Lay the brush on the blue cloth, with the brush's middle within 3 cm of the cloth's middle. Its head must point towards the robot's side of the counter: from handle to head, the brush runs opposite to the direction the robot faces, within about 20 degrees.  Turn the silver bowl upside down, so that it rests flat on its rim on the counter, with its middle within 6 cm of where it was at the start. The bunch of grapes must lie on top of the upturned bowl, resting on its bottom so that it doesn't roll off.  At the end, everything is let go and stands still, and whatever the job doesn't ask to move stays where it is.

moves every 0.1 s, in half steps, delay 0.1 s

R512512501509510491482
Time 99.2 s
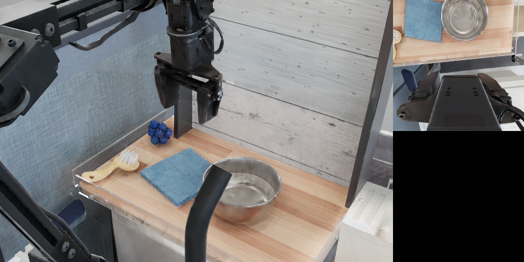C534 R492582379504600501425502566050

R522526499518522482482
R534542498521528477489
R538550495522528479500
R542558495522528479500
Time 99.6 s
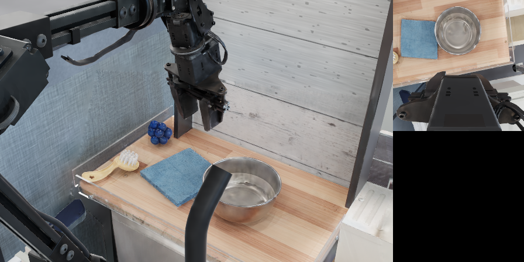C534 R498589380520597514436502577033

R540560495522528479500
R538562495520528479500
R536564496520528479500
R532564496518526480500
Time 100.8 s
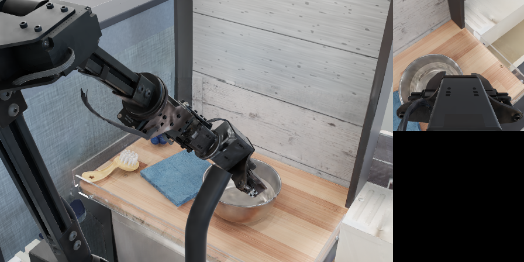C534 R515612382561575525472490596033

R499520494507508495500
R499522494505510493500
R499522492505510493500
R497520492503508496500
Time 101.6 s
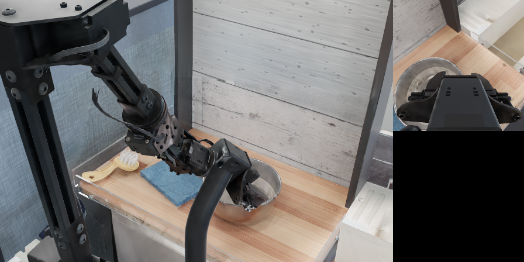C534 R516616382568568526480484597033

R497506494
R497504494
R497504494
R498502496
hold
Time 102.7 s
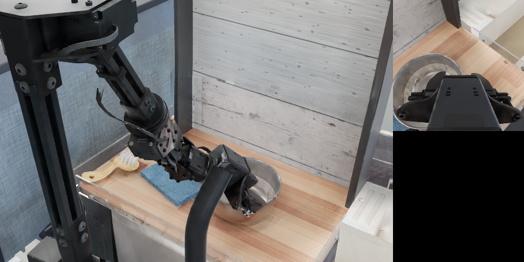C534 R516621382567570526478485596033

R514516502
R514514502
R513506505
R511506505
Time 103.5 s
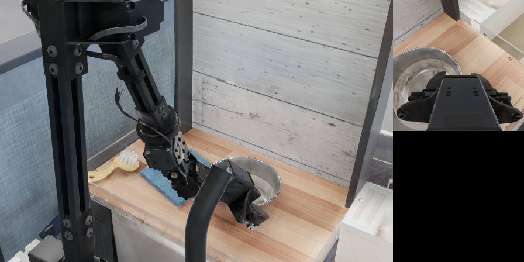C534 R517625382567570526478486597019

R506498501502502500481
R506498501502502500493
R506498501502502500493
R504498502500500500492
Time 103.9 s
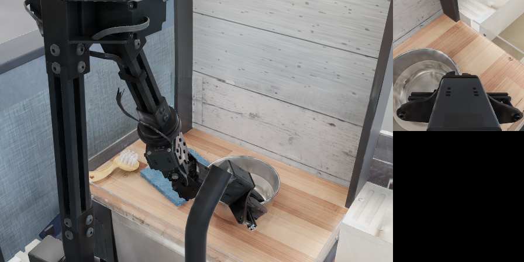C534 R517625382567569526479485597009

R504500502
R504498502
hold
hold
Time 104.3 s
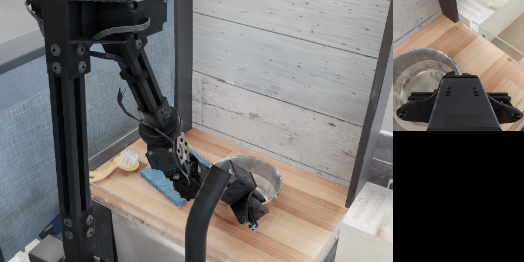C534 R518625382568569525479485597009

hold
R503482506496498497492
R503464508491496493493
R503458512484490488493
R506458515480484482492
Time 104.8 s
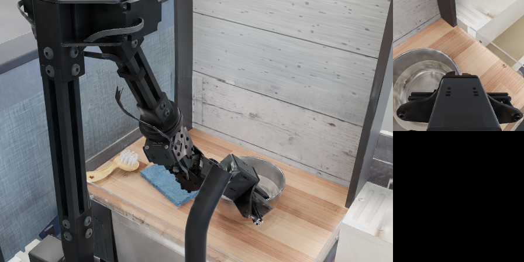C534 R520620382570568520474498597009

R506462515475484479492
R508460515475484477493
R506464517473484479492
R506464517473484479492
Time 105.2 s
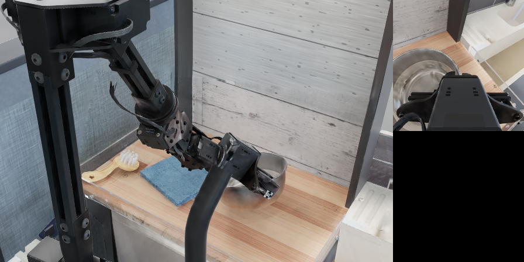C534 R522615384577562515466520592009

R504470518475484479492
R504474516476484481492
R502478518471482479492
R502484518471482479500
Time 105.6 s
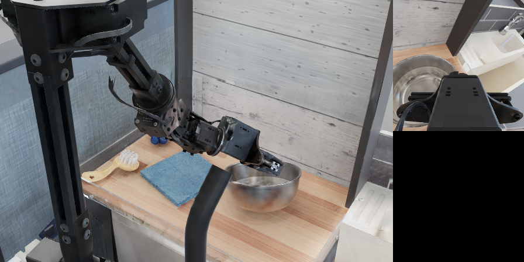C534 R524608387585551513461544581000

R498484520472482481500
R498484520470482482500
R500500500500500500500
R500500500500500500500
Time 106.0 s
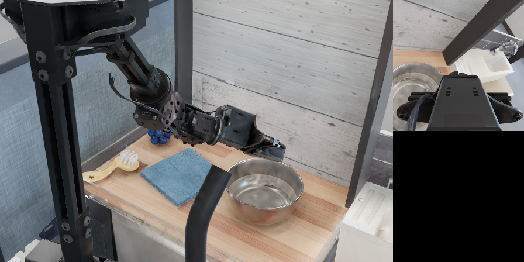C534 R524606389588546513460556573000

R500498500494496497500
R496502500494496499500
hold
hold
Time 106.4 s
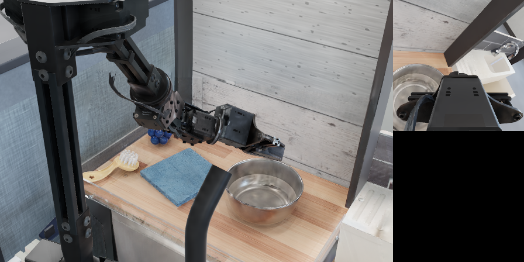C534 R524606389588546513459557572000

R495504493509506507532
R490508487520514514532
R490514481526518517523
R491518477528516517506
R493520475526516517500
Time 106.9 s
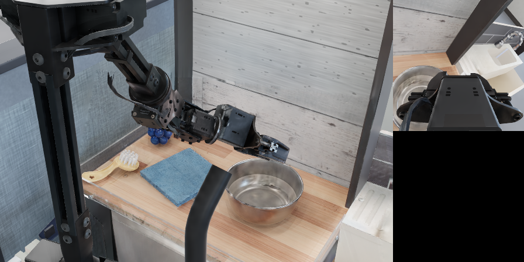C534 R523608388584552514463538585031

R493520475524518517500
R493518477524518517500
R493520477524518519500
R495518476526518519500
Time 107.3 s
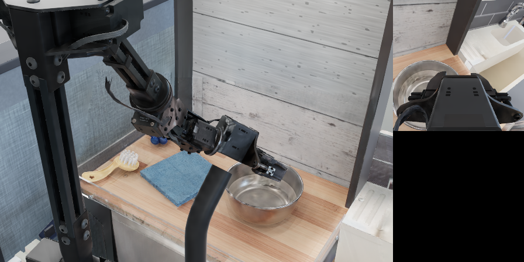C534 R522611384579559514470518594032

R495518478526516517500
R496512486515510510500
R497510488509508509500
R497512490513510510500
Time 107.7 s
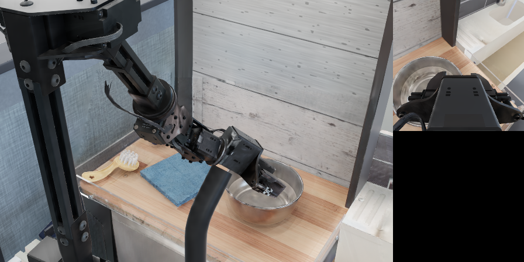C534 R522613383576563515476505597032

R497516488516510512500
R497512488511506509500
R497512488513510510500
R495514493522514515500
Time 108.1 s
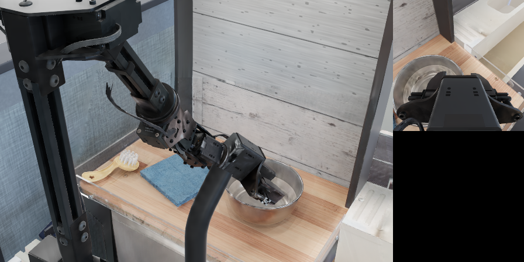C534 R522615381572567518484490598032

R495512495513508510500
R497504492
R497502494
R497504494
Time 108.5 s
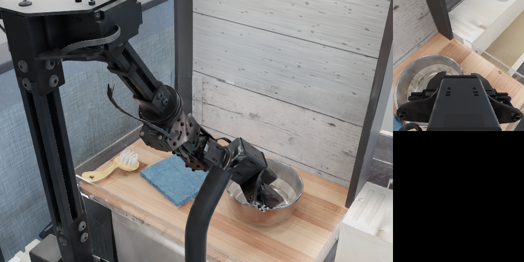C534 R522616381571568519487486598032

R495504495
R495502495
R498502498
hold
hold
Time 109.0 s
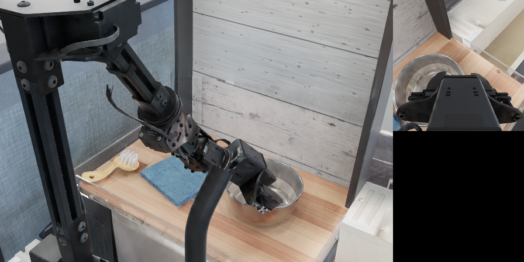C534 R521616381570568519487486598032

hold
R506512501
R514520502
R510518499
R510518501
R511518505
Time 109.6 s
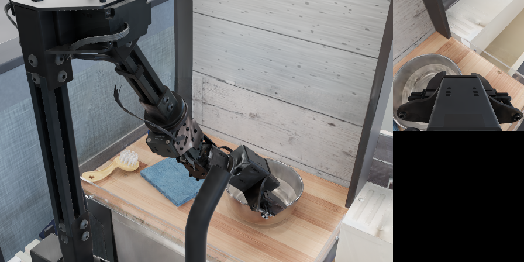C534 R523619381571568520487485598032

R510520503
R508518503
R506510503
R508510503
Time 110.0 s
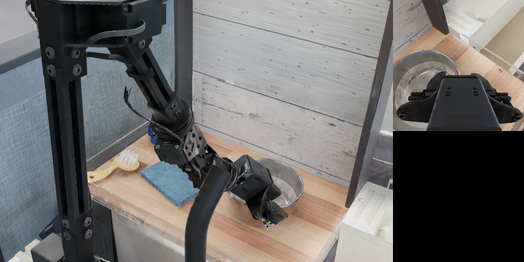C534 R524623380569569519487487598032

R511510505
R510512503
R508506503500502498468
R506502503500502498468
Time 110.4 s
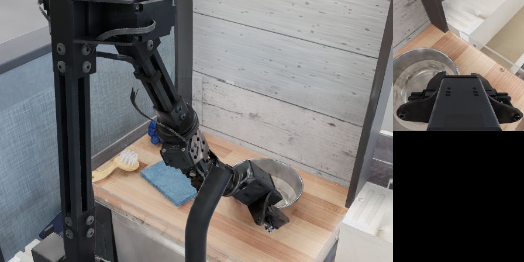C534 R524625380569570519487486598019

R506498503502500498482
R504498503500500498493
R504500503500500498493
R504498503500500498493
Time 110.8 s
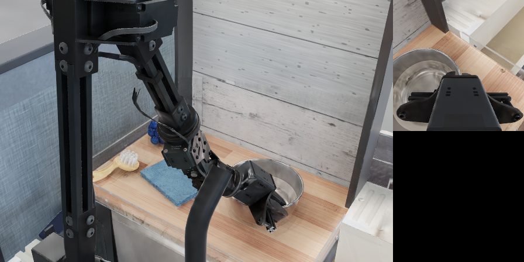C534 R525625381569570519487486598008

R504498502
hold
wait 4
R498486504496498497493
R499470508489494493493
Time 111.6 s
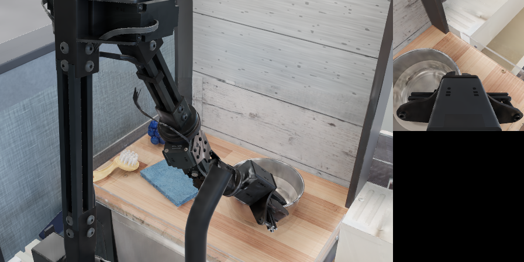C534 R525624380570569518488487598008

R501464512480488488493
R504458516478484483493
R504458520476482481493
R502460518474482481493
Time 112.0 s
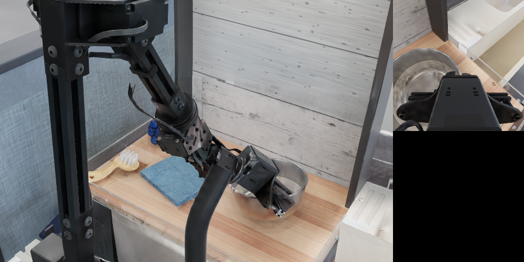C534 R527618381575565511478509597008

R502462520475482479493
R502464520475482479493
R500468520474482481493
R498472520474482481493
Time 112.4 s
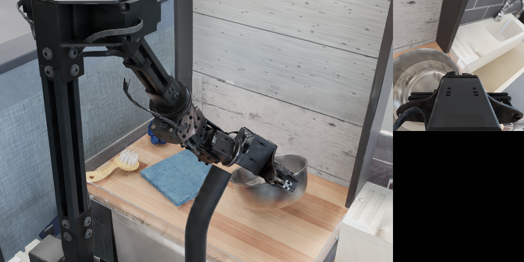C534 R528612383583556507470533590008

R499474522474482481493
R499474524472482481493
R499478524472482481493
R497480525472482481493
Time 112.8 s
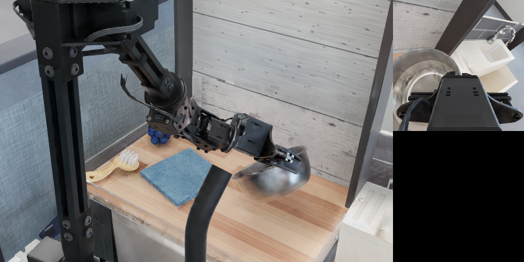C534 R529607386589546506467554578008

R495482525470482482493
R495484525472480481493
R493486525472480481493
R493488523470482482493
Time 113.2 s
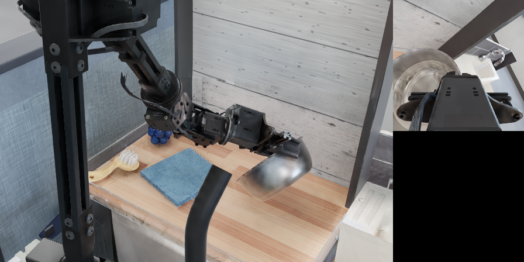C534 R529604389593535507468573560008

R493490525470480482493
R491492525470480482493
R491494523470482482493
R491494525470480482493
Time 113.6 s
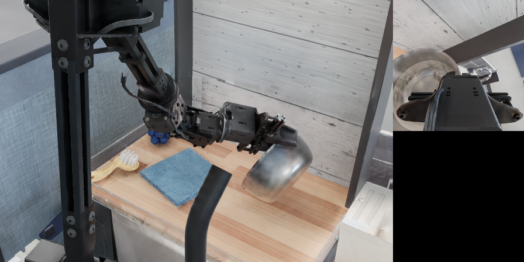C534 R529603393596525511472588538008

R491496523470480482493
R489496522469482480493
R486498520469482480493
R486502518470480482493
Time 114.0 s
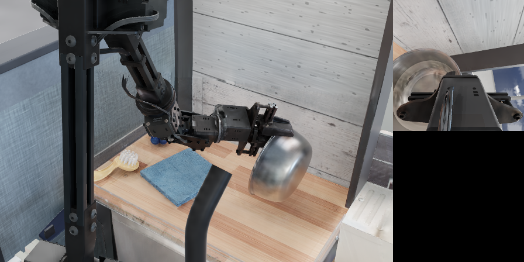C534 R528602396597515518482597515008

R488506516468480482493
R486508514468482482493
R486510514468482482493
R486512514466482482493
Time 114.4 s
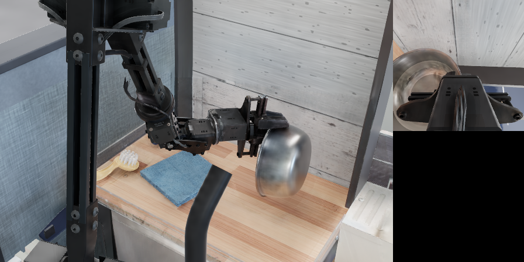C534 R527602400596507527495600493008

R489514509468482482493
R491514507468482482493
R491518505466482482493
R493518505465482480493
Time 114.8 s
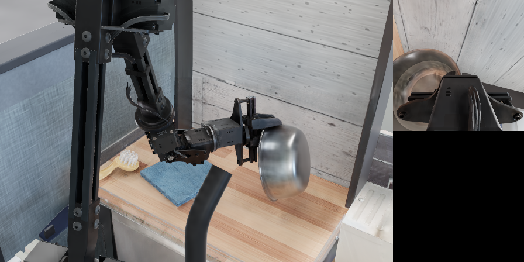C534 R525604403592501539511595472008

R492520503465484480493
R494524501468486482493
R494526499468484482493
R494526499466484482493
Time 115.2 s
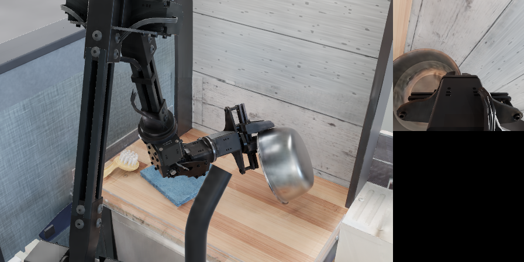C534 R523607405587498550529584454008

R496526497468486484493
R496520498474488485493
R495520495478492489493
R497512494487496494493
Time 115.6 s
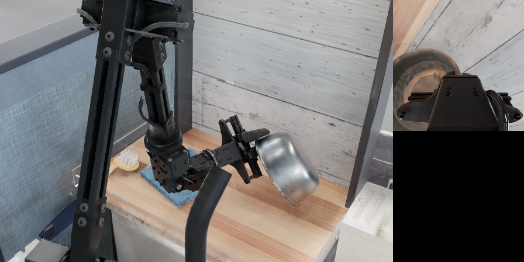C534 R523611405582498557541571443008

R498512496487494494493
R496514497483490490493
R495518495478490489493
R497514494483494490493
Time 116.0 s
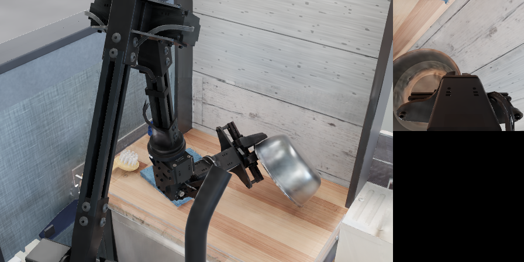C534 R522614405579499562548563439008

R499506494491498495493
R499502494
R498500496
R498500496
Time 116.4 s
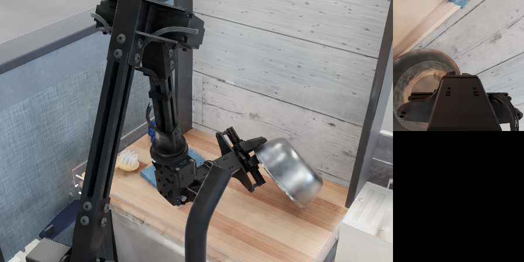C534 R522614405578500562550560437008

R498500496
hold
hold
hold
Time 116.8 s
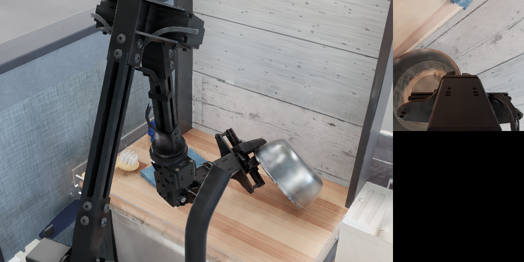C534 R522615405578500562550559437008

hold
R500502502
R502504502
R502502502500500500514
R502502502500500500511
R502502502500500500508
hold
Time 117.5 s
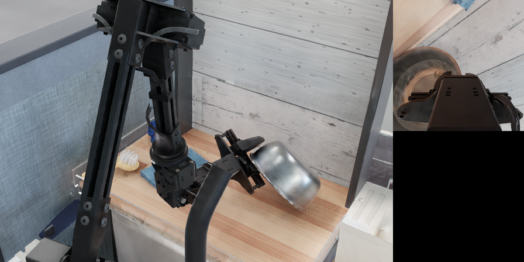C534 R522615405578500562551558437018

hold
hold
R488508497504504516532
R477516493508508531532
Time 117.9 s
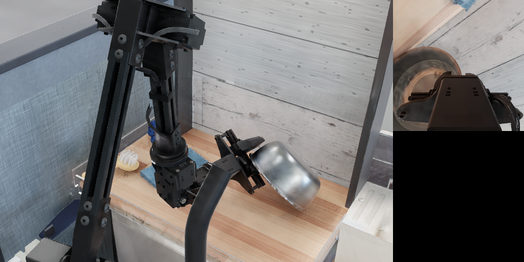C534 R522615404579501561549559436030

R473518493511510539520
R468512498513508537500
R469512496513510537500
R471514495511508537500
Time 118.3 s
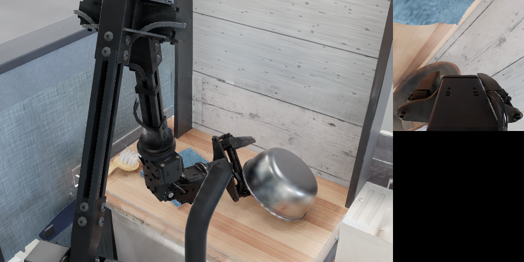C534 R518620402581518555526574438049

R471516497511508539500
R471516497511510539500
R471516497511508537500
R471514495513508537500
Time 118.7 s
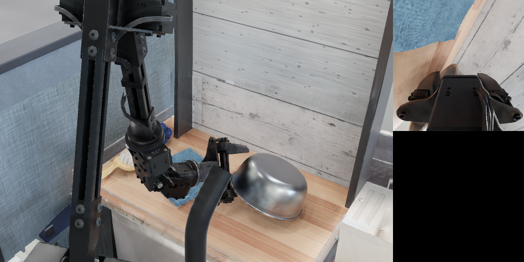C534 R513624401577538552498582443049

R471506489509506521500
R468498488503502508500
R464498484
R466496486
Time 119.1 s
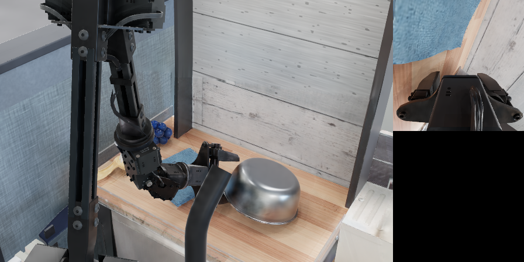C534 R508625399575543551491582444049

R475496491
R479496492
R479496491
R479496492
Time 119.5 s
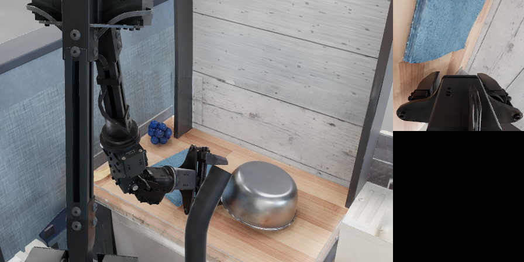C534 R504625397575543551491582444049

R481496494
R483496494
R483498492
R483498492
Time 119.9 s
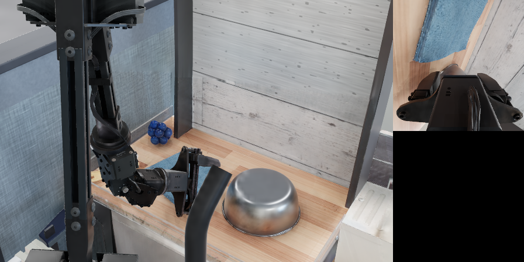C534 R501625395575543551491582444049

R487498495
R492498499
R496498498
R496498498
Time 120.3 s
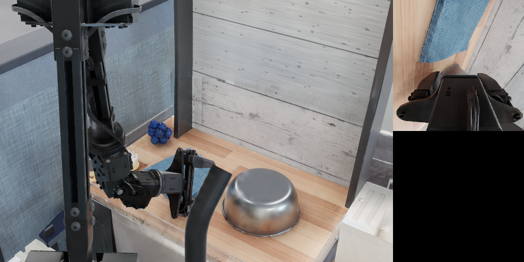C534 R500625395575543551491582444049

R496498498
hold
hold
hold
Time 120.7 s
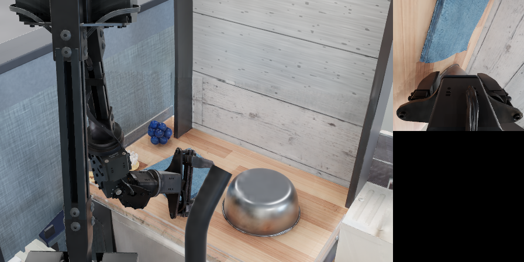C534 R500625395574543551491583445049

R497488504489496511500
R493476507476494521500
R474460521477494525500
R462454533479494527500
R452456550481490526500
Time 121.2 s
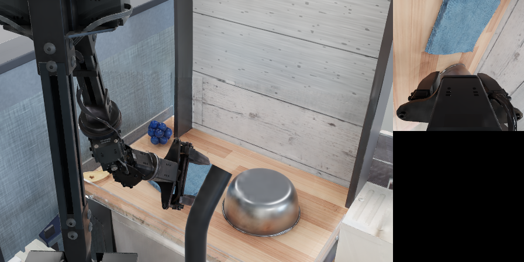C534 R496620395565564540480566427049

R448464555481490526500
R452476554481492526500
R456484556479490527500
R461490557477490527500
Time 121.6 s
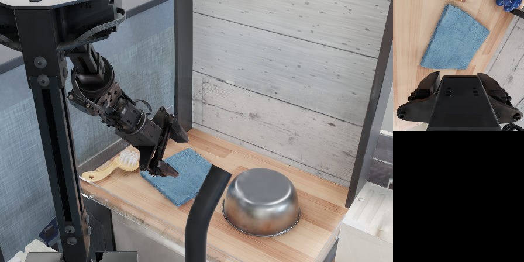C534 R486615403548582531473548416049

R463496557475492525500
R471502560475492523500
R477508561475492523500
R485512562473494525500
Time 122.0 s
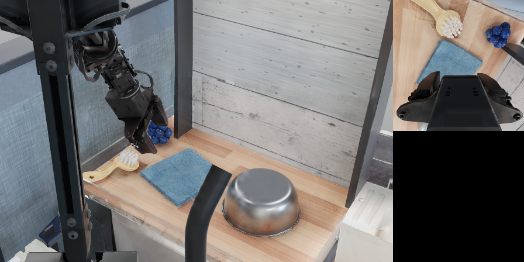C534 R478615414530594517473525407049

R488516564473494525500
R500520564475496523500
R505524560474496521500
R509520541484498514500
